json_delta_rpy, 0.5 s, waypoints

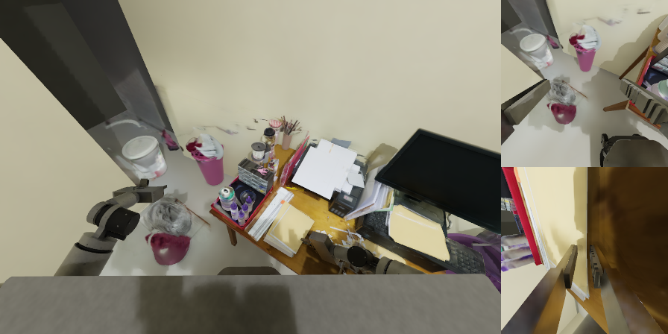R 342 -278 19, 45 55 -70, -46 -54 -71, 14. L 506 421 266, 74 0 -67, 1 -100 0, 78. Base. Camera 83 1 916, 64 -1 -77, -1 -100 1

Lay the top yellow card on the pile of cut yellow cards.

{"right": {"position": {"x": -5.1, "y": -2.5, "z": 1.3}, "rotation": {"roll": -0.2, "pitch": 0.0, "yaw": 0.2}, "grip": 0.21}, "left": {"rotation": {"roll": 0.0, "pitch": 0.0, "yaw": -0.1}}, "base": {"forward": -0.1, "left": -0.1, "turn_left": 0.0}}
